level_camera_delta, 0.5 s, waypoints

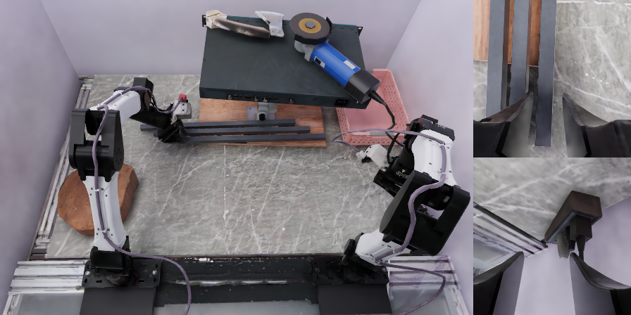R 474 834 394, 8 100 -5, 63 -1 78, 49. L -156 898 633, 78 62 7, 7 2 -100, 32. Camera 958, 2 85 52, 100 -2 0

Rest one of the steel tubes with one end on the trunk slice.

R358476488531520536499 L513495502496504494499
